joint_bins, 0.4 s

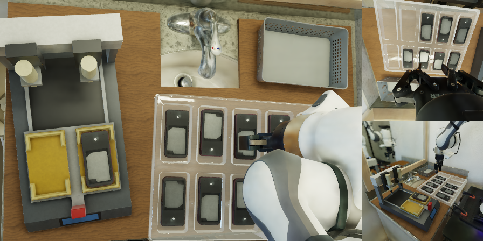R joints -41 4 28 -142 -4 145 -16, 463 -104 149, -1 0 -100, -9 100 0, 69. Camera 435 236 868, 8 -23 -97, 6 -97 23

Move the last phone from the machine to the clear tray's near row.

142 119 140 118 135 130 143 201
